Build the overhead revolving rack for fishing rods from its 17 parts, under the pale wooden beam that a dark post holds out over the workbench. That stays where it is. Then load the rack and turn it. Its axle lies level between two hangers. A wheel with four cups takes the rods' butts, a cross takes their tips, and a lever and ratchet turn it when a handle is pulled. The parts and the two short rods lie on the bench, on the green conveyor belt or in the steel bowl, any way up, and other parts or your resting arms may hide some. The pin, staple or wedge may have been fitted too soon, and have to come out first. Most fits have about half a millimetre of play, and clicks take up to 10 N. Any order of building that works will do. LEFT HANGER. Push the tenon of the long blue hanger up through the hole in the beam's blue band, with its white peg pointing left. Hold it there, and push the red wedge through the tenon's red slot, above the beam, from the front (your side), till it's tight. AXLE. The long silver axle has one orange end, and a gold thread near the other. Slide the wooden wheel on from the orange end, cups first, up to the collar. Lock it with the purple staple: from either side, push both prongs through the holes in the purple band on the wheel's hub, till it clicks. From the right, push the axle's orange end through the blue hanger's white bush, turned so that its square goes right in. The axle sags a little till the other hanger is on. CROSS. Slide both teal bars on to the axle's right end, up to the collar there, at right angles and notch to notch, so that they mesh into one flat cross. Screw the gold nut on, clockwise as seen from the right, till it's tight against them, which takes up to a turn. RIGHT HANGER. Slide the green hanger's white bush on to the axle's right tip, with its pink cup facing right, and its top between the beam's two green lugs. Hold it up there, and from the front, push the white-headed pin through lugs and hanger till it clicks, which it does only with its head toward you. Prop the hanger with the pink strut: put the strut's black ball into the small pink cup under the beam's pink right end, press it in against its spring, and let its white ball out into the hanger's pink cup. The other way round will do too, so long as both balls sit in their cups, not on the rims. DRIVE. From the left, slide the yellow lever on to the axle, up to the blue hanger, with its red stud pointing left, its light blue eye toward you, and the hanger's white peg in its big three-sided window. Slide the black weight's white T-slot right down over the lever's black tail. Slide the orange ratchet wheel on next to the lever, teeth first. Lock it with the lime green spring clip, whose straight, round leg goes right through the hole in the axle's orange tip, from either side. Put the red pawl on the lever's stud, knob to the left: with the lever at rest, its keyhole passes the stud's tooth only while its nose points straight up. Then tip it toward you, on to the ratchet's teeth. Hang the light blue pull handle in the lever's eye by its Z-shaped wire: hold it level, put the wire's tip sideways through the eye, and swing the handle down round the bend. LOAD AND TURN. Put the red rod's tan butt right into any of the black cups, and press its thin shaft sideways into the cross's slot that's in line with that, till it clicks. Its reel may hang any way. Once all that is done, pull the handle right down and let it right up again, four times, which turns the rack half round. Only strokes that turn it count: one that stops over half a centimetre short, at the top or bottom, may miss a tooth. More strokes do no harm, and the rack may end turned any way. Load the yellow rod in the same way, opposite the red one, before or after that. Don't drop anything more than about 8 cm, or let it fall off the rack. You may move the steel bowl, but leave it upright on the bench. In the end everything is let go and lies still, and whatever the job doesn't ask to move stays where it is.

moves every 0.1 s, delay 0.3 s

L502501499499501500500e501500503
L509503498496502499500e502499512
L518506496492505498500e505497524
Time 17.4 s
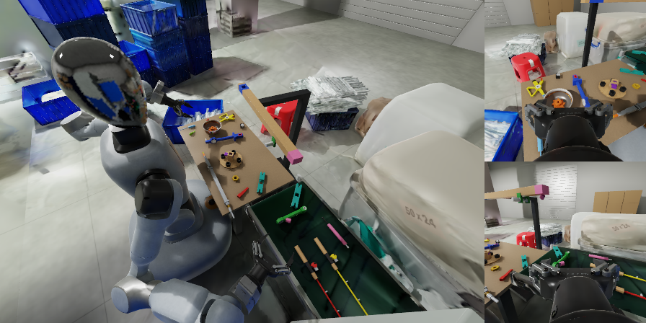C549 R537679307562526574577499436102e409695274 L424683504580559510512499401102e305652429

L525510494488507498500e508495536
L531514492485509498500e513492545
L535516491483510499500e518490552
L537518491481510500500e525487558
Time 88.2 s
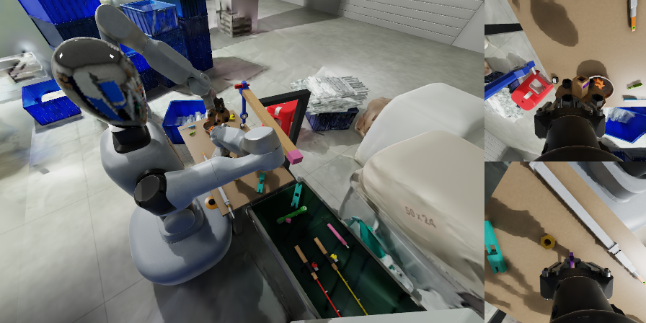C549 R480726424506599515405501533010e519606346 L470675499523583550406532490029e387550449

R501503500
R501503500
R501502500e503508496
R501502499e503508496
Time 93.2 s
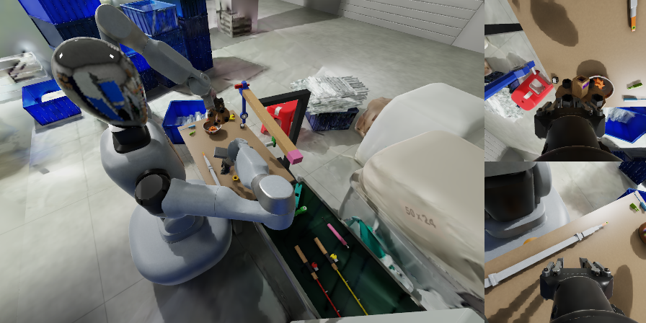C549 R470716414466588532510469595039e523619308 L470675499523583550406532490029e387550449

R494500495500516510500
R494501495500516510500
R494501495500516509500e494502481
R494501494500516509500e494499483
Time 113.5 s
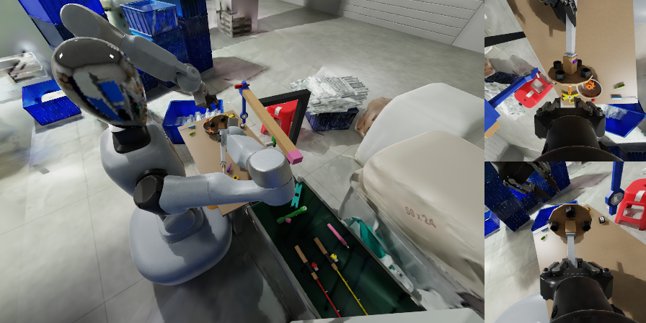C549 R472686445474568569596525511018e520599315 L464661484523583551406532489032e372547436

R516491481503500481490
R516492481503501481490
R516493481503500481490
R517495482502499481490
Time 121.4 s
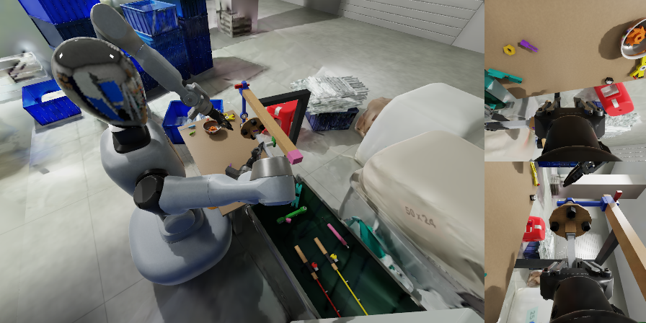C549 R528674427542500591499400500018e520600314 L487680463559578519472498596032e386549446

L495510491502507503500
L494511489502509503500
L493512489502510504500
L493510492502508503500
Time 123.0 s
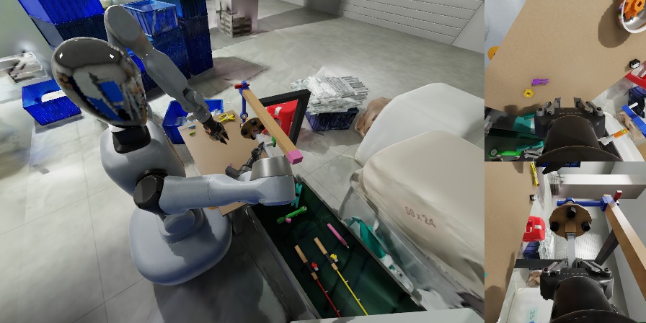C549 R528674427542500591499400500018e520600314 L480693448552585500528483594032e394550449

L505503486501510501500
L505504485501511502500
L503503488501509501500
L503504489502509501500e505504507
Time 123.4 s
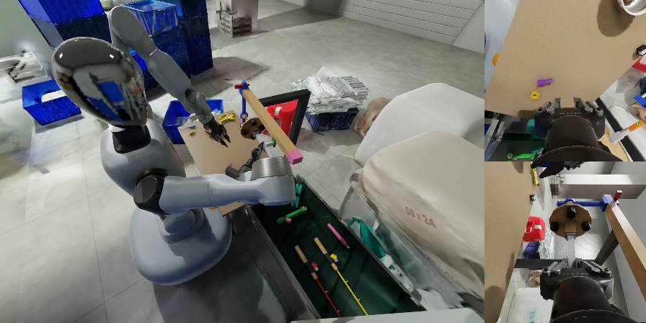C549 R528674427542500591499400500018e520600314 L482694443551586494542481589032e397552451

L501505486502511502500e507505507
L503505484501512502500
L502504490501508502500
L501504490501508502500
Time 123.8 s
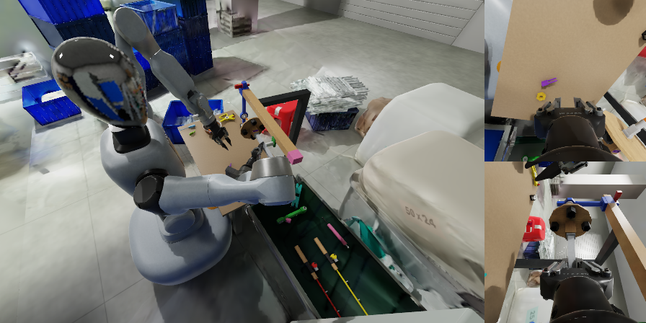C549 R528674427542500591499400500018e520600314 L483696438548587490554480581032e400552452

L499505487502511502500e507504505
L499507485502513503500e509506507
L499507485501513503500
L499507486502513503500
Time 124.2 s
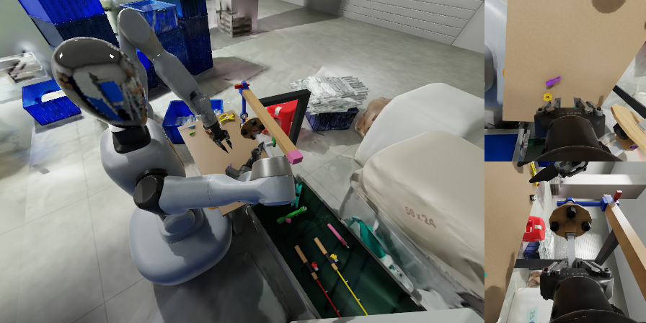C549 R528674427542500591499400500018e520600314 L483697434543589485566480573032e403553453

L498507487502512503500
L498508487503513503500e511506505
L497509488503514504500e511507507
L497507488502512503500
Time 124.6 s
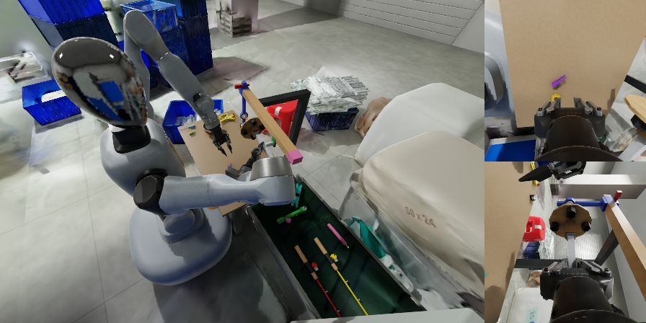C549 R528674427542500591499400500018e520600314 L482700429536591480579481559032e407555454

L497507491503513503500
L495509490504515504500e514506503
L497507492503511503500e509508509
L497507492502510503500
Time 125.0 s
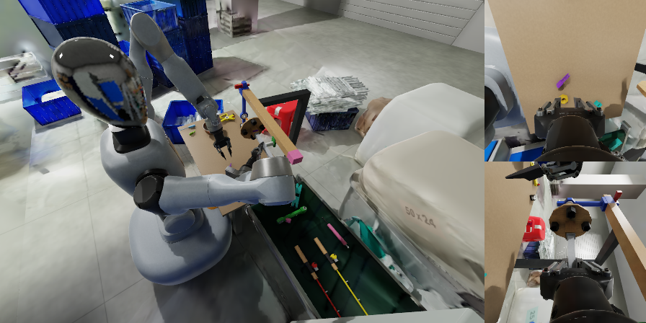C549 R528674427542500591499400500018e520600314 L481703425528594479589483542032e412557455

L496508493503512504500
L497508494503511503500
L498507495504512503500e510509508
L496508496504512503500e510511511
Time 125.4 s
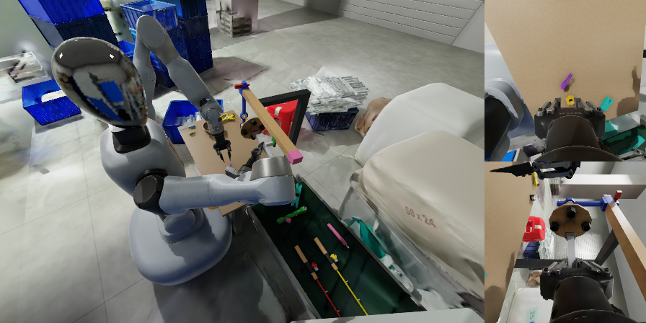C549 R528674427542500591499400500018e520600314 L479706422520596479596486525032e416559456

L499507494503511503500
L498507497504511503500
L500506498504511502500e511509505
L499506498504510503500e509512511
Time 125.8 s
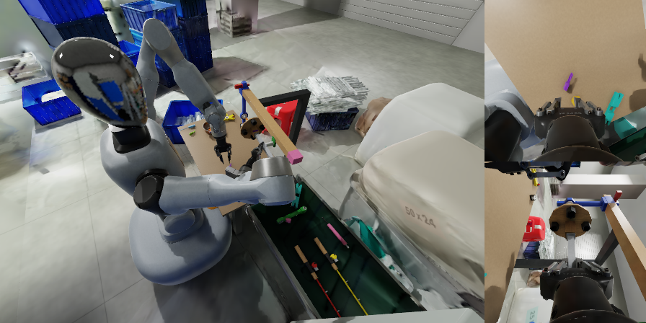C549 R528674427542500591499400500018e520600314 L478709422513598482599489508032e421562457

L500505496502507502500
L501504498503507501500
L500505500504508502500
L501505499504508502500e508511508
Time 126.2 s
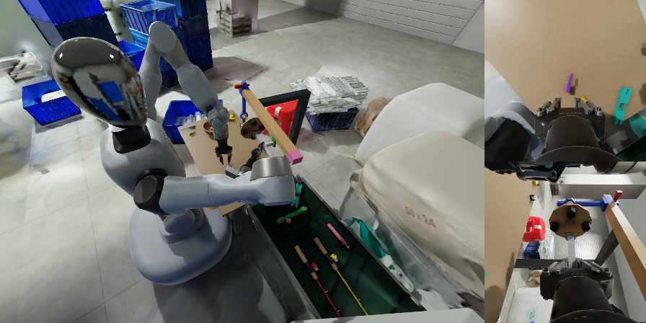C549 R528674427542500591499400500018e520600314 L477712422507599487599492493032e425564457

L501505500504508502500e507514514
L501503497501505502500
L502502499502505501500
L502503501503506501500
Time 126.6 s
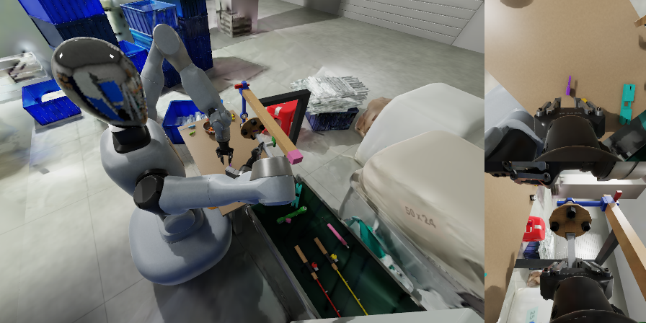C549 R528674427542500591499400500018e520600314 L478713423504600493598495482032e429566457

L501504500503506501500e506511509
L502504501503506501500e505514513
L502503498502505501500
L502501498501503501500
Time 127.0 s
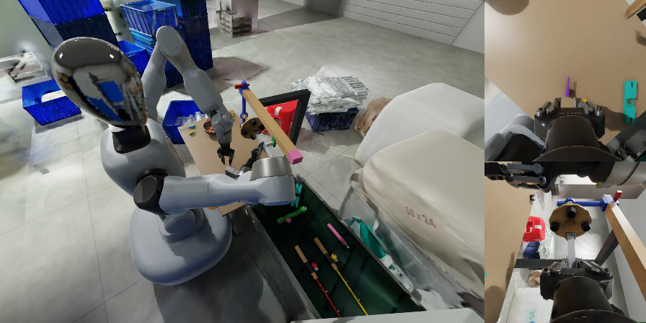C549 R528674427542500591499400500018e520600314 L478714424502600497597497474032e431568458

L500501499e502504503
Le500504504
L499501498
hold
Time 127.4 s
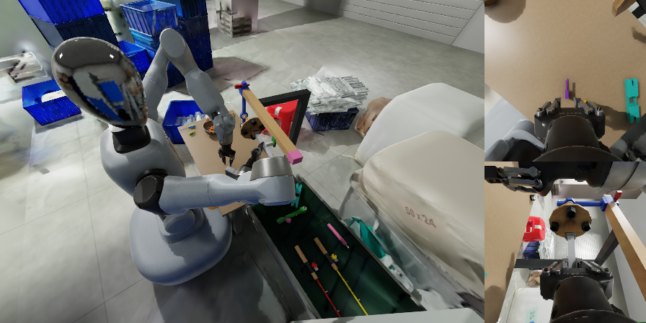C549 R528674427542500591499400500018e520600314 L479715424501600499595499469032e433571460

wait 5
L500506500
L499512499
L499512500
L498513501e505516513
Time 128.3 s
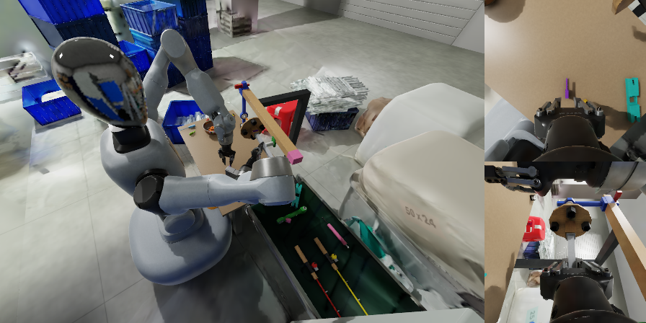C549 R528674427542500591499400500018e520600314 L479716424500600499595499469032e433573461

L499514501e505520515
L498513497
L500509498
L501506500
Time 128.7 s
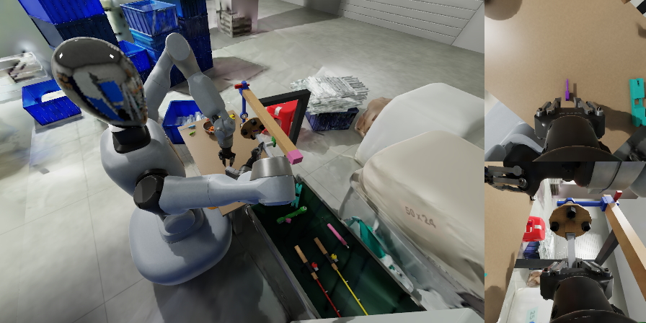C549 R528674427542500591499400500018e520600314 L479721424500600500595500468032e436577463

L501506501e501512510
L500506501e500514512
L500506498
L500506499
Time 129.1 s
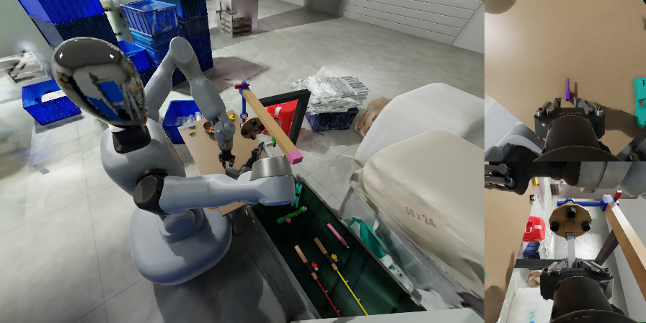C549 R528674427542500591499400500018e520600314 L479724423500600499595500469032e437581466

L501503500
hold
L501500501500501500468
L500500501500501500468
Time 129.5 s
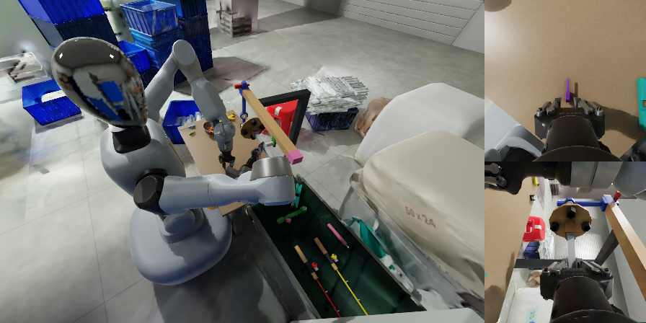C549 R528674427542500591499400500018e520600314 L479726423500600499595500469032e438584468

L500500501500500500479
L500501501500500500491
L500501501500500500491
L500500501500500500491
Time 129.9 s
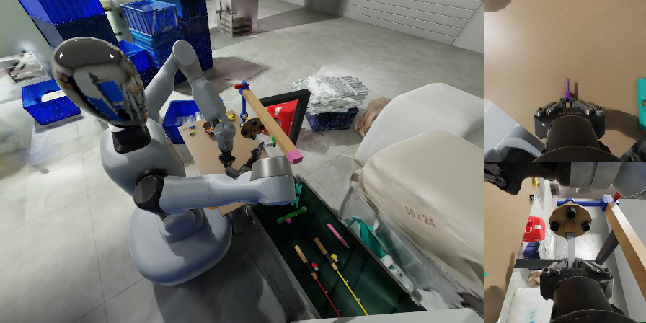C549 R528674427542500591499400500018e520600314 L479726423500600499595499468010e438584468

L500495501
L500489501
L500479499e486492505
L500472498e482488505
L502468498
L502468498
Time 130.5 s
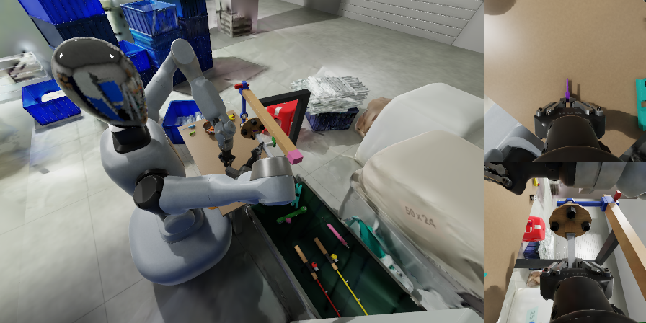C549 R528674427542500591499400500018e520600314 L478724424500600499595500468010e436582468

L502480498
L502493498
L499499498
L499499498
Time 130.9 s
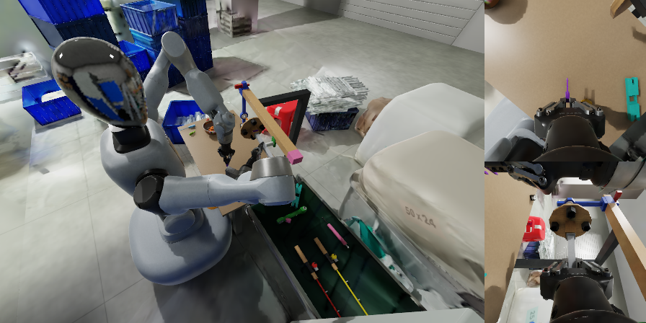C549 R528674427542500591499400500018e520600314 L479713424500600499595500468010e430578469

L499499498
L499499498
hold
hold
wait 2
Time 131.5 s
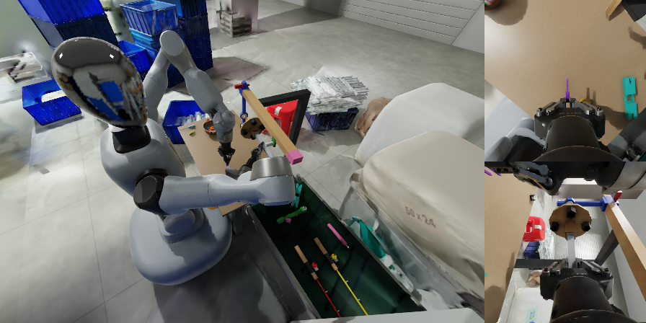C549 R528674427542500591499400500018e520600314 L479712424500600499595500468010e428577469

L499500501499498500491e498500501
L496500505497494501491e491501507
L491500512493487503491e481503515
L488499516489480504491e471505522
L488498518486473503491e461508526
L487497517482469503491e453511529
L488496515478465504491e446517530
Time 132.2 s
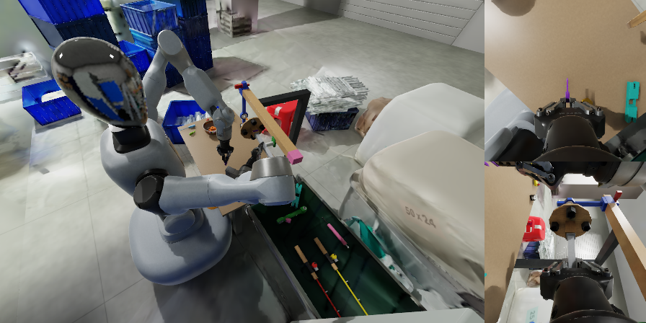C549 R528674427542500591499400500018e520600314 L476711425498600491598501481010e423578474

L492495514474462503491e440523529
L498493513471459501491e435528526
L502491515469458501491e433534521
L506490517468457501491e433540516
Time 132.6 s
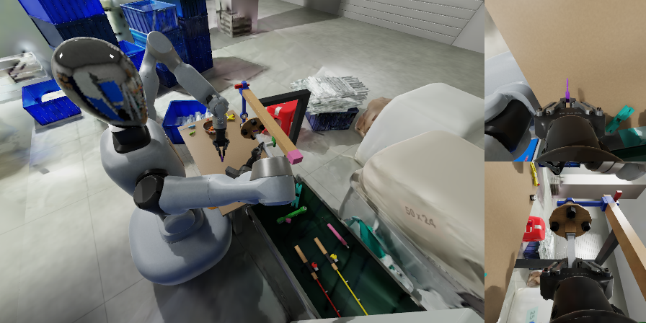C549 R528674427542500591499400500018e520600314 L471709429504592461596507526010e403584485

L510491522467457500491e435545510
L511493525466459499491e439548504
L510498530467461500491e444551499
L508503532468463501491e449551494
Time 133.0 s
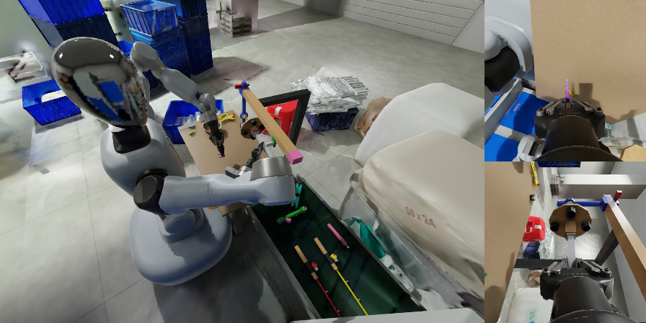C549 R528674427542500591499400500018e520600314 L474703434537566435565532569010e376598493

L505508531470466500491e456549490
L502512527473471501491e464545487
L499516523476476502491e471540487
L499515518480480501491e480532488
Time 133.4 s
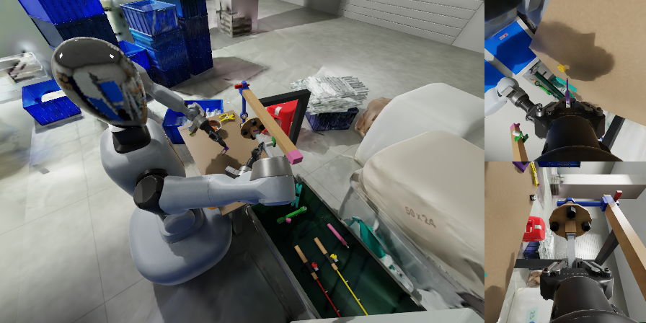C549 R528674427542500591499400500018e520600314 L478700444570538439529563572010e355616493

L498514512486486501491e485525490
L497510506492492501491e491515493
L498505503497497501491e497505498
L499503501
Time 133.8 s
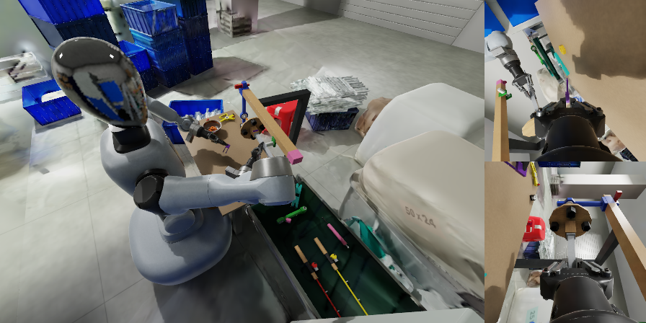C549 R528674427542500591499400500018e520600314 L479705454590519460504587549010e343633488

hold
hold
hold
hold
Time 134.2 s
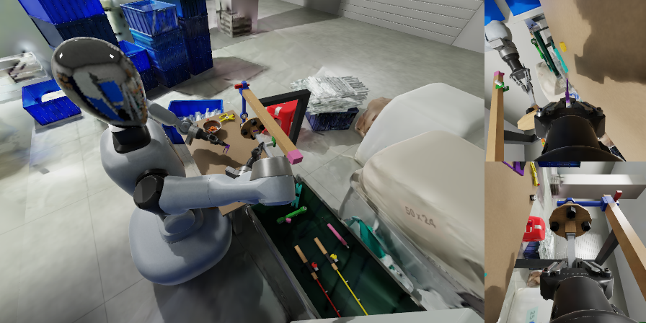C549 R528674427542500591499400500018e520600314 L479707456592517464501589545010e341637486

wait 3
L500499500499499500491e499502499
L502497501496497499491e498504498
L504492500491495499491e496508497
L506489500486493499491e494511495
L507486501483491498491e493515493
L508485502479490497491e491518491
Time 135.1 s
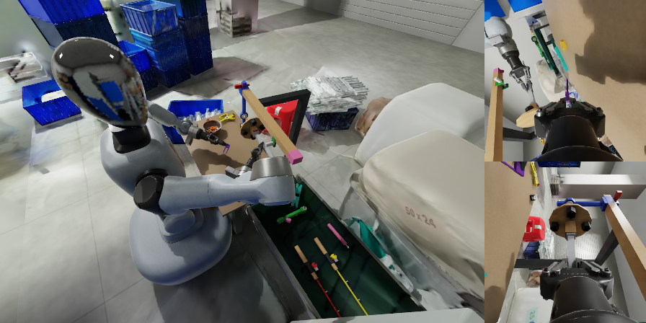C549 R528674427542500591499400500018e520600314 L479707456592516465500590543010e340637486

L508483503476489497491e491521489
L508482504473488497491e490522487
L507483505471488497491e490524486
L506485506469488496491e491526484
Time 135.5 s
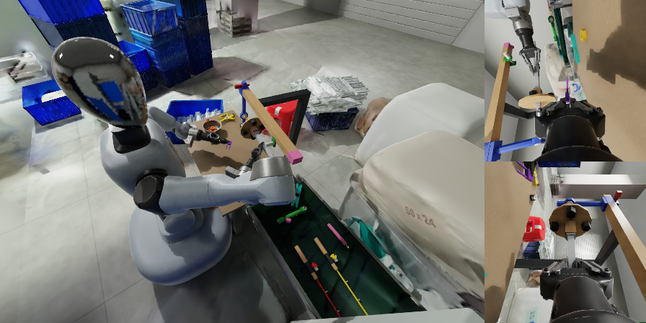C549 R528674427542500591499400500018e520600314 L483701458597505476499599515010e337644482

L506486507467488496491e492527483
L505488506466488495491e493527482
L504490506466489495491e494527481
L503493505465490495491e494527480
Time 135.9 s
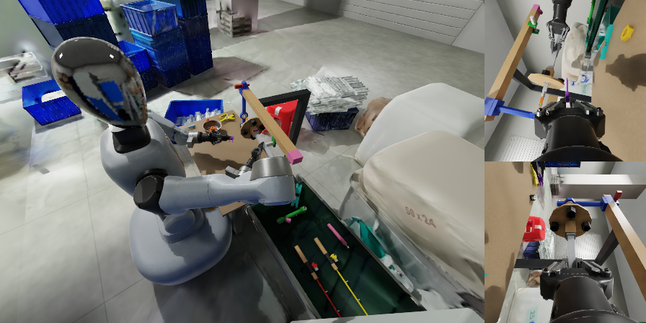C549 R528674427542500591499400500018e520600314 L486695462600494495504596472010e333654476

L502495503466491494491e496526480
L502497500467493494491e497525480
L502499499469493495491e498523480
L502500498471494495491e499521481
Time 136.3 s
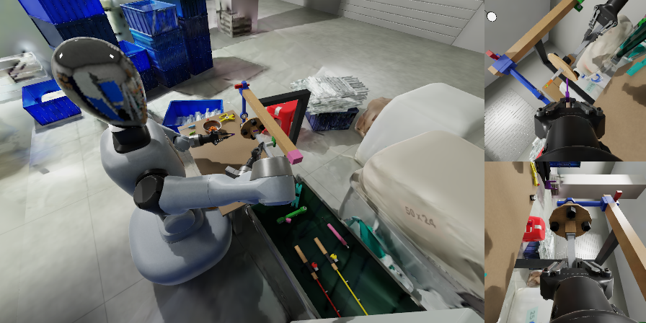C549 R528674427542500591499400500018e520600314 L487692466598491516518570431010e331665468

L502501496473495495491e500519482
L502501495476496495491e501517484
L503500494479497496491e501514486
L502500494483498497491e501511489
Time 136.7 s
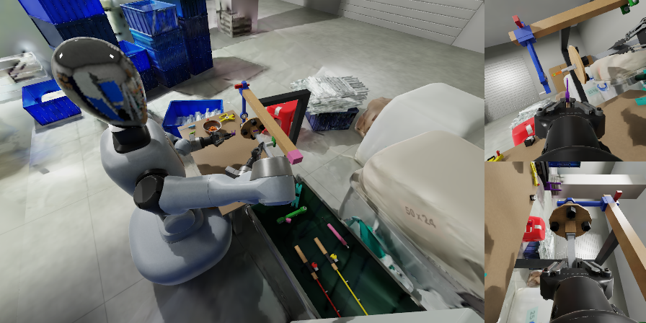C549 R528674427542500591499400500018e520600314 L488693466595494529530531410010e330675461

L501499495488499497491e501508492
L501500497493499498491e501505495
Le501503498
hold
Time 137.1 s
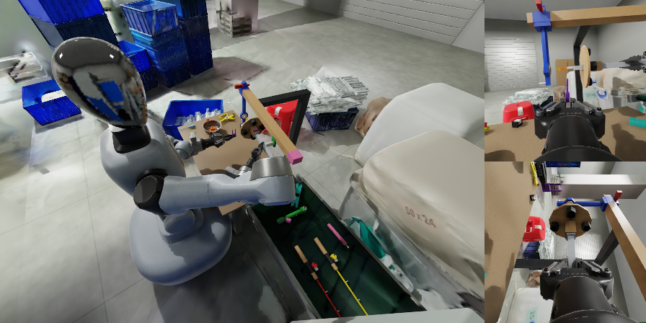C549 R528674427542500591499400500018e520600314 L489694465594498535535503406010e331680456

hold
hold
hold
hold
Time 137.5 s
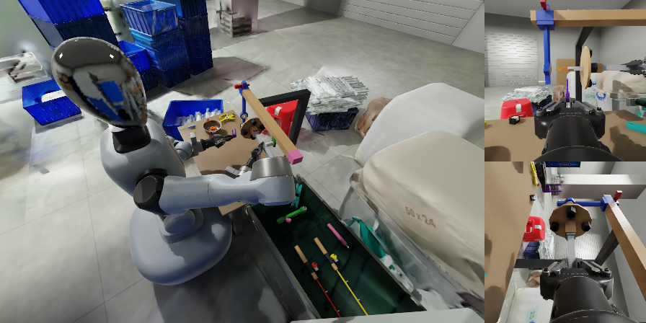C549 R528674427542500591499400500018e520600314 L489694464594498535535499406010e331681455

R499500503
R498499505
R497499506
R498500505
R497501505
R497501505
R497500506
R498500505
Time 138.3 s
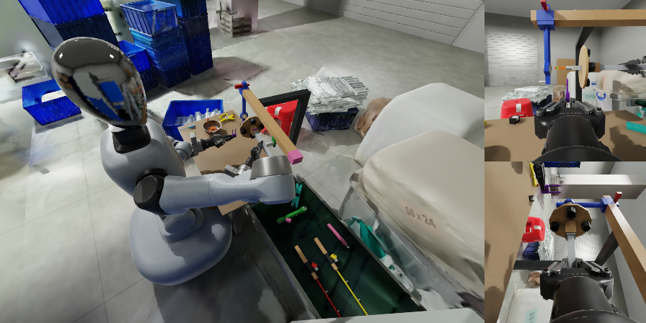C549 R527673429542499591499400500018e520600315 L489694464594498535535499406010e331681455

R499500504
R500501503
R499501503
R499501503
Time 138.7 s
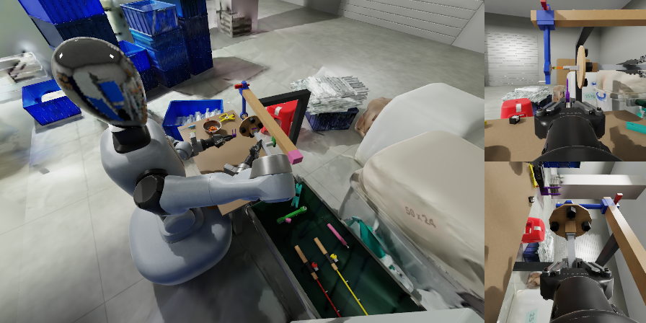C549 R526673431542499591499400500018e521601317 L489694464594498535535499406010e331681455

R499501503
R499501503
R499500503
R500500503
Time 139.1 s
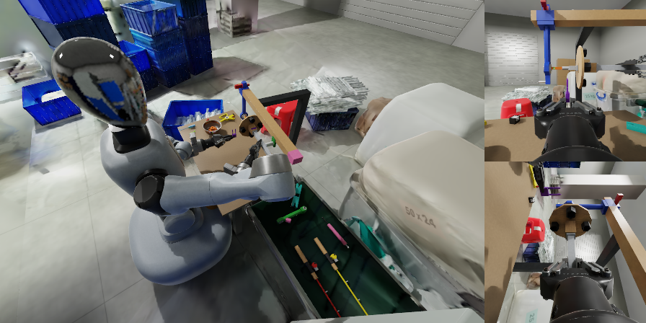C549 R525673432542499591499400500018e521601318 L489694464594498535535499406010e331681455

R499500505
R498501506
R498501506
R499501506
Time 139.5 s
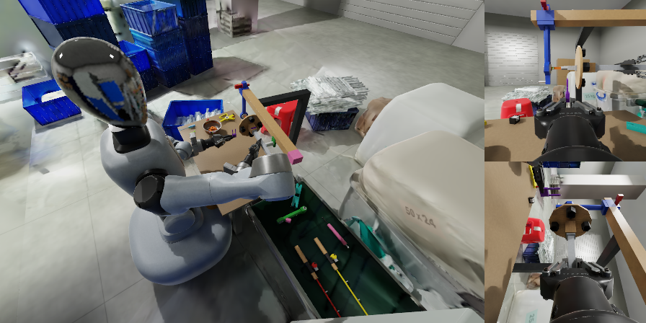C549 R525673433542499591499400500018e521601318 L489694464594498535535499406010e331681455

R498500506
R498500505
R498500505
R498501506e500498510
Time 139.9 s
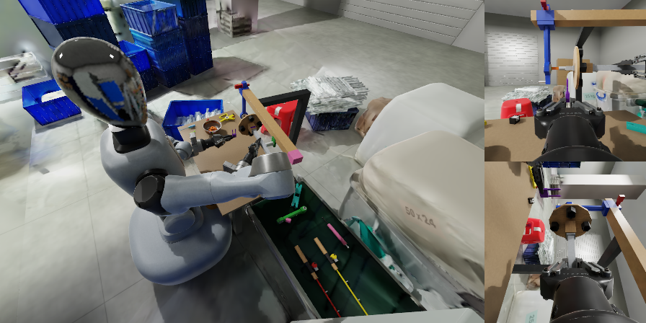C549 R525673435542499591499400500018e521602320 L489694464594498535535499406010e331681455

R498501506e499498511
R497500506
R499499506
R498499506
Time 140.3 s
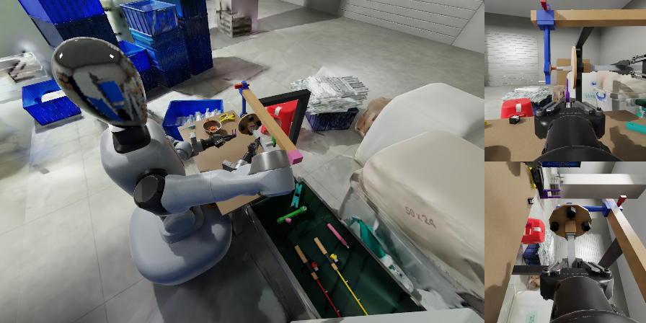C549 R524674436542500591499400500018e521602322 L489694464594498535535499406010e331681455

R498500506
R498500506
R498500505
R498500506
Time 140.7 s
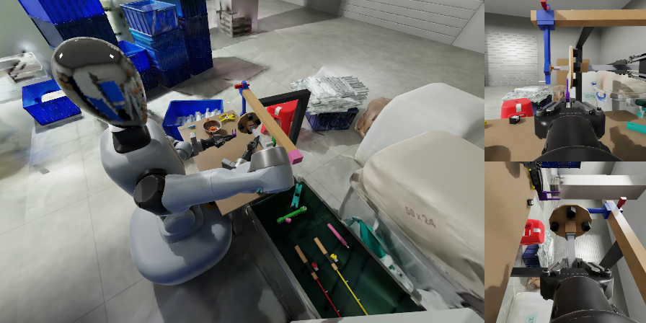C549 R523673439542500591499400500018e521602325 L489694464594498535535499406010e331681455

R499501506e499497511
R498500506e498496512
R498499506
R499499505
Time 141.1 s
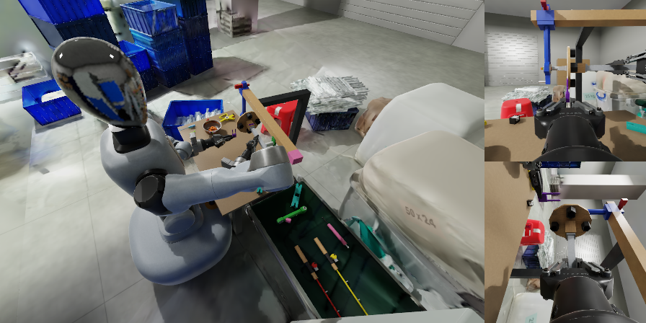C549 R522674440542500591499400500018e521603326 L489694464594498535535499406010e331681455

R499499505
R498500506
R498500507
R498500506
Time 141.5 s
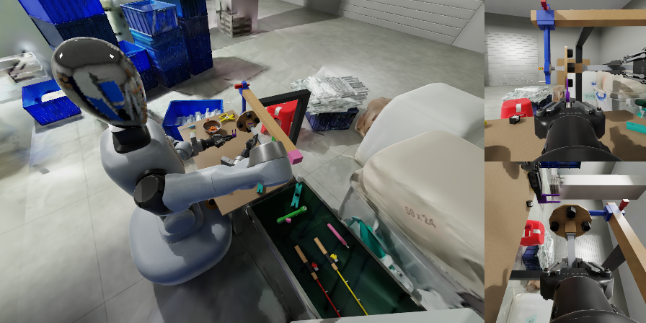C549 R522673442542500591499400500018e521602330 L489694464594498535535499406010e331681455

R498500504
R499500503e498497508
R500500502e498497507
hold
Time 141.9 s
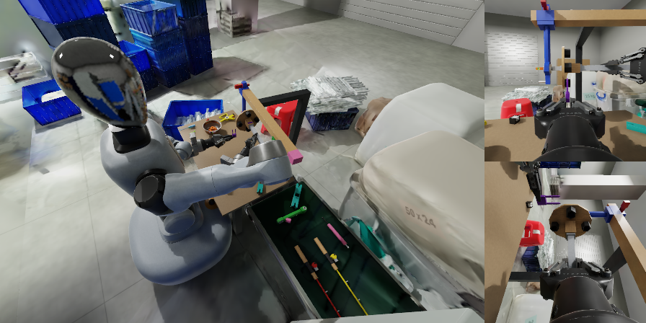C549 R521673444542500591499400500018e521602331 L489694464594498535535499406010e331681455

hold
hold
hold
hold
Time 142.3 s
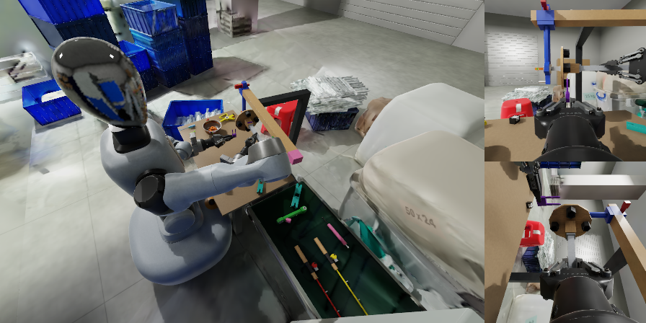C549 R521673445542500591499400500018e521602333 L489694464594498535535499406010e331681455

hold
R499500501
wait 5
R499501501
R499501502
R499501503
R499500503
R499500502
R499501502
R499501503
R499501503
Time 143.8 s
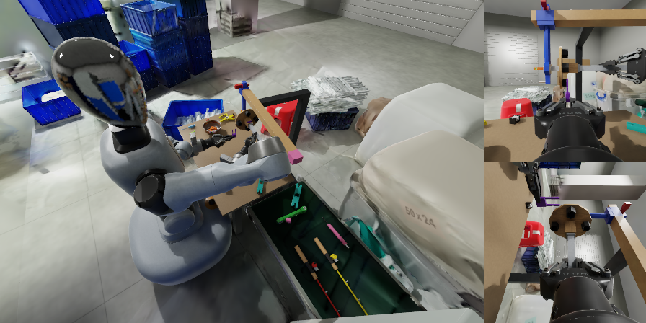C549 R520673446542499591499400500018e521602334 L489694464594498535535499406010e331681455

R498500504
R498500505
R498500505
R498500505
